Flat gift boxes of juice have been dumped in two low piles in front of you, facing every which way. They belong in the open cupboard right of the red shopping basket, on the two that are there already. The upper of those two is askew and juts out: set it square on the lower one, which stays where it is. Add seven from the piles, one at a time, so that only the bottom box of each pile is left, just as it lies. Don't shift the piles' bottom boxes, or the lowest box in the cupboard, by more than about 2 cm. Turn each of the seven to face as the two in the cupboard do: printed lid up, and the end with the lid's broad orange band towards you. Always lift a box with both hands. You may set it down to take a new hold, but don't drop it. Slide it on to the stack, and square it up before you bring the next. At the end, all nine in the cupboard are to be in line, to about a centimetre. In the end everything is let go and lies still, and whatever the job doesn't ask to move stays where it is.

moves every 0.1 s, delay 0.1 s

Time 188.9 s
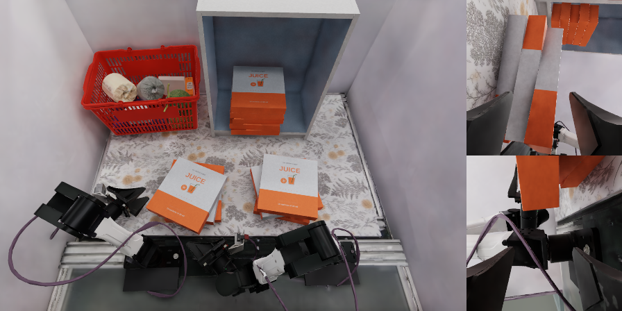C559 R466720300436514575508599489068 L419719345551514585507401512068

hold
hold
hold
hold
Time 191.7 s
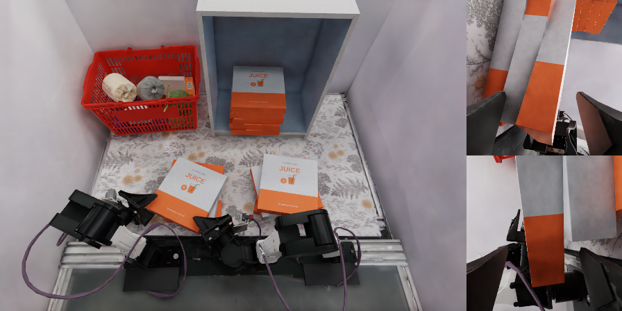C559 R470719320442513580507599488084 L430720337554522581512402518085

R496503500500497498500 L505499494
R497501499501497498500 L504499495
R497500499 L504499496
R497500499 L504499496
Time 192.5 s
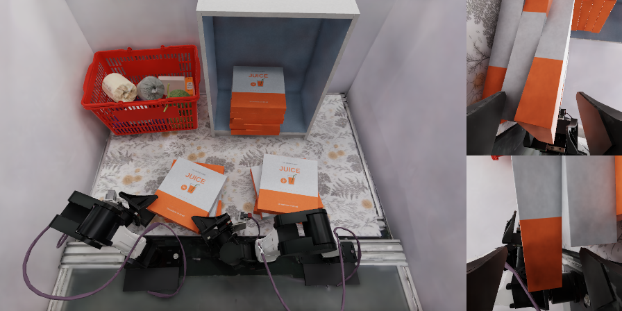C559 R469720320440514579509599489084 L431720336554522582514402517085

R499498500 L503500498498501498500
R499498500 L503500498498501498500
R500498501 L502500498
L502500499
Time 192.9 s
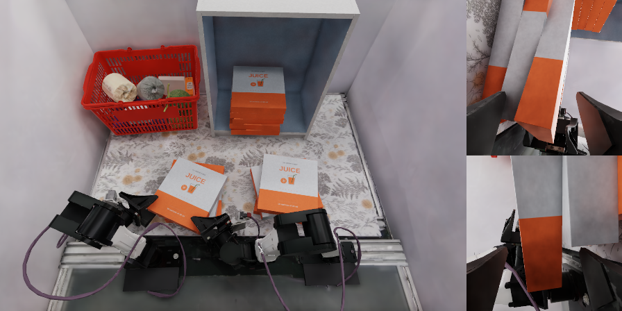C559 R469720320440514578510599490084 L431720336554523581513403518085

hold
hold
hold
hold
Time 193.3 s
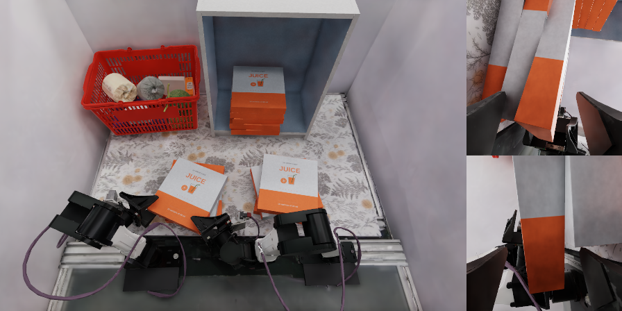C559 R469720320440514579509599490084 L431720336555523581513403519085

R501500500499501500460 L500500500500500499460
R500500500499501500460 L500500500500500499460
R501500500500501500460 L499498501500499499460
R501500500500501500460 L498497503501498499460
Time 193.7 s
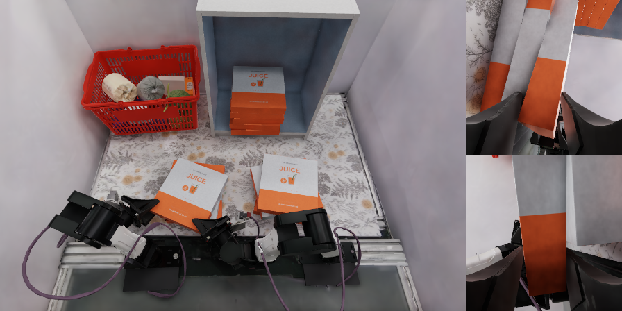C559 R469720320440514579509599489044 L432720335556524579513403520046

R501500500500501500460 L498497503501498499460
R501500501500501500462 L498498502501499500460
R501500501500501500462 L498498502502498500460
R501500501500501500462 L498499502502498500460
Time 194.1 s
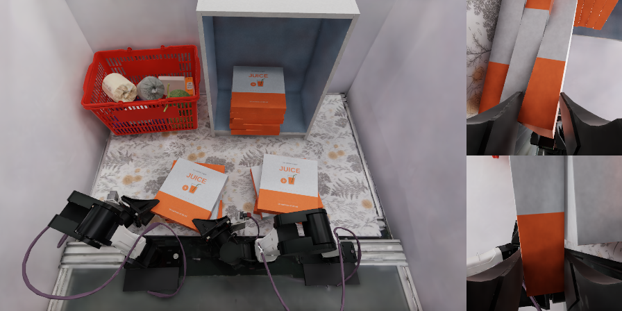C559 R469720320440514579509599489039 L432720335556523580512403520043

R500486505500500499490 L493482510503498500490
R499472509 L488465518504498500490
R497465514 L484458524505498503490
R495464516500498496490 L481458527507499505460
R492473518502497493490 L481463531508499506463
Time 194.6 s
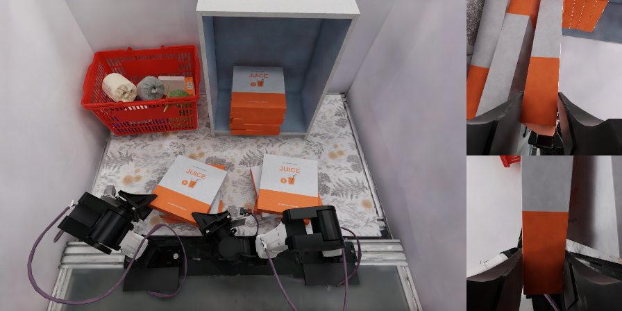C559 R468710325443512581502599487037 L430710339556522580509402520037

R491477520502496491490 L482466534507500506464
R498482522503500492490 L490473532508501504465
R505484523504504492490 L499478528507501502465
R510487521505506492490 L503483527507500502490
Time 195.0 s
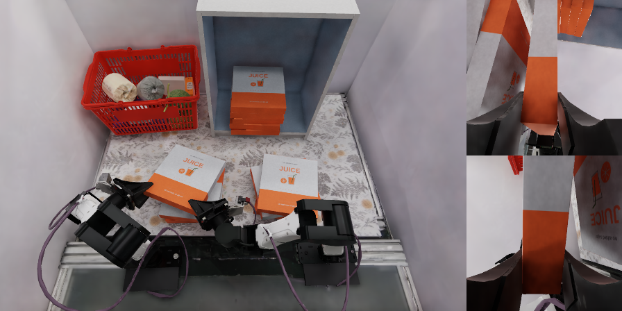C559 R467703332445512582501599486036 L429703347557521579509402520036

R513487522505508492490 L505485527507499502490
R517485524506509492490 L508479528508498501490
R520483527506510493490 L510473530509499501490
R529483529506512492490 L516466531511498500490
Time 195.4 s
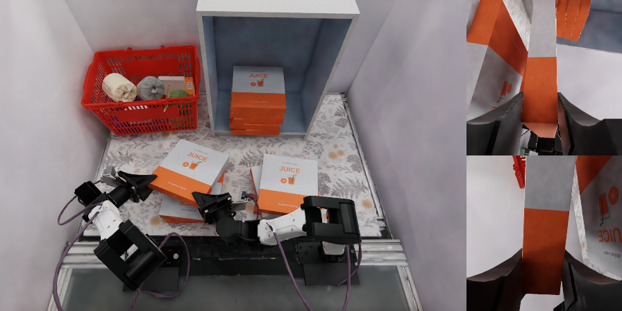C559 R471699338452511587500599487036 L433701353556521580507402520036

R536484529506513491490 L521459531513498499490
R538488527506513490490 L521460527513497498490
R542487526506514491490 L525458524514496498490
R545487526506515491490 L527457521514495497490
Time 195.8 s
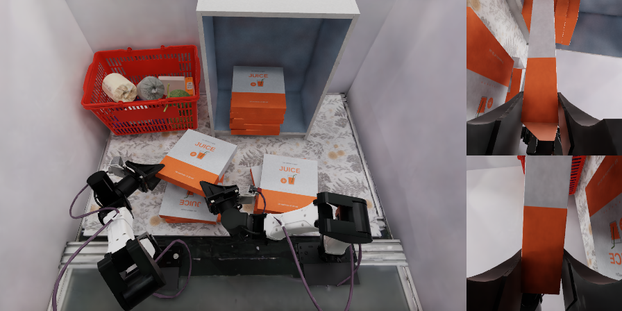C559 R478693345460509591498599489035 L440695360555516582504401516036

R546488524506515491490 L527458519514494497490
R548488523506515490490 L529455516514493496490
R550488522505515491490 L530453514514492496490
R551488521504515492490 L530452512514491495490
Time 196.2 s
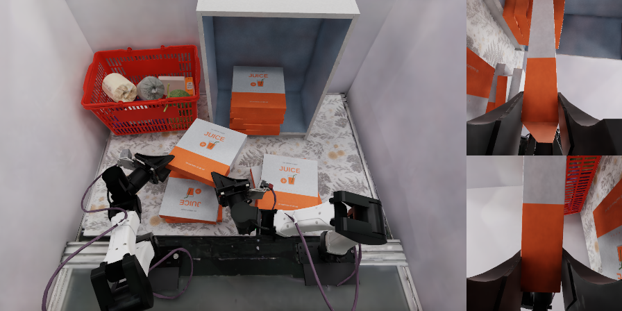C559 R489687350470506595498600493035 L450688365552511585502401511036

R552488519503515493490 L531451510512490495490
R554487518502514494490 L533449508511490495490
R551487516501514496490 L531449507510490495490
R552487514501513497490 L532451506509489496490
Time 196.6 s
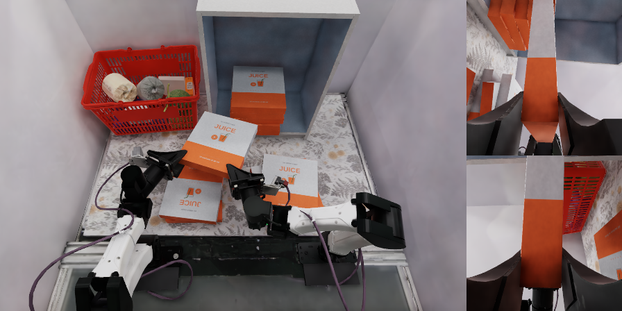C559 R501682354480505598500600495035 L462683366546509588501400510036

R553489513500512497490 L534456506507487496490
R551492511500511497490 L532461506506487496490
R549492509500509497490 L533459504507486495490
R547493508500507498490 L533457502508485494490
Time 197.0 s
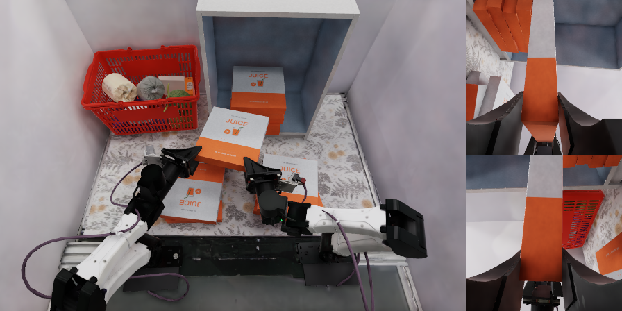C559 R515678357488506599500600494035 L474679366538510592501401511036

R543495506499506498490 L531457500509484494490
R543495505499505498490 L532456498509483492490
R541496504499504497490 L531456498509483492490
R537497504500503498490 L528457497509483492490
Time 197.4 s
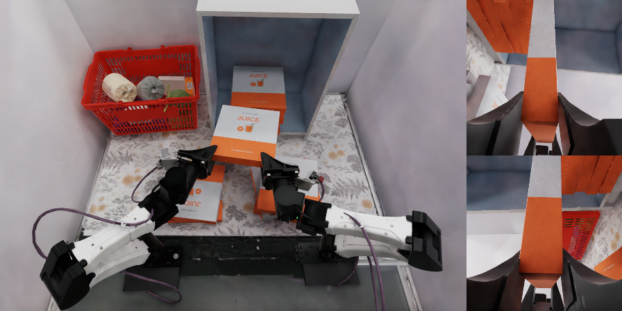C559 R528675359495507600501600493035 L487676364528511595500401511036

R527499502 L519459499509485492490
R520498502 L511465500508486493490
R515496502 L506470500508486494490
R514494502501499499490 L506472500507487495490
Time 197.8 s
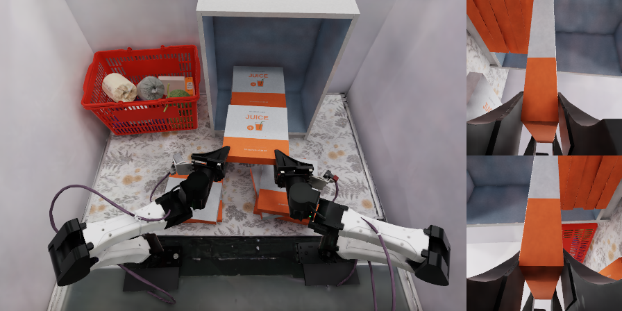C559 R537674360498508600502600492035 L495674362520510597500401511036

R513493501 L505474501507487496490
R511492501502500501490 L502476501506488497490
R510491501 L501477502506489498490
R509490501503500501490 L500479502506490498490
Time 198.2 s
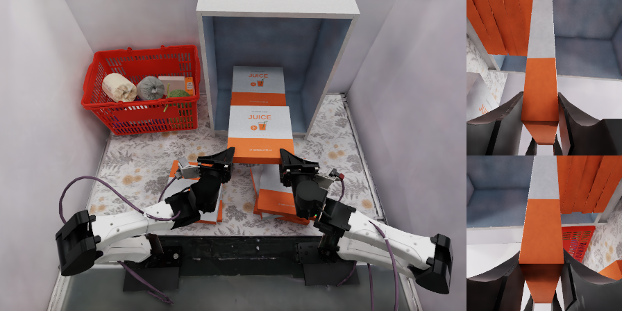C559 R540673360497509600502600491035 L498674361514510599500400510036

R510488501503501501490 L501480502505490499490
R510487502504501501490 L501482501505490499490
R509488501504501502490 L499482502505491499490
R506488501504501502490 L497482502504492499490
